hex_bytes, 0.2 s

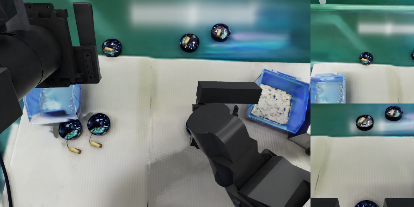R 101 471 131, -4 64 77, 100 6 0, 14. L -138 310 185, -1 67 75, 100 0 2, 74. Camera 537, 0 94 35, 100 0 0

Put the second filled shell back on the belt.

8248226D3883774729452800800800800800800010
